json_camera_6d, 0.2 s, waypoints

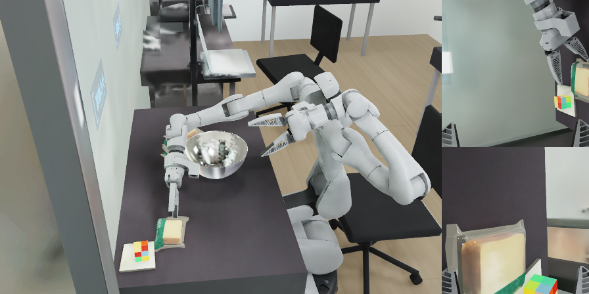R -179 252 1671, -1 92 -40, -1 -40 -92, 119. L 122 -27 1490, -93 35 13, 37 76 53, 119. Camera 1223, 0 -83 -56
{"right": {"position": [-0.179, 0.252, 1.671], "rotation": [1.000, 0.003, -0.010, -0.008, -0.396, -0.918], "gripper": 0.119}, "left": {"position": [0.122, -0.027, 1.490], "rotation": [-0.091, -0.541, 0.836, 0.365, 0.763, 0.534], "gripper": 0.119}}

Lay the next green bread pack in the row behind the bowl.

{"right": {"position": [-0.182, 0.229, 1.672], "rotation": [1.000, 0.003, -0.010, -0.008, -0.394, -0.919], "gripper": 0.120}, "left": {"position": [0.122, -0.027, 1.490], "rotation": [-0.091, -0.541, 0.836, 0.365, 0.763, 0.534], "gripper": 0.119}}
